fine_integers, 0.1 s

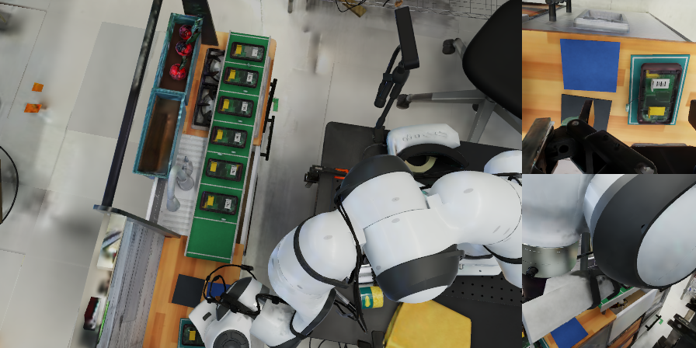R 545 338 121, 17 1 -99, -13 99 -1, 89. Camera 455 201 1291, 5 -24 -97, -98 -19 0
54471,33834,12114,-1997,29672,-41,8860

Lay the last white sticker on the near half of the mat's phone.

54393,33733,12381,-2037,29630,135,8846
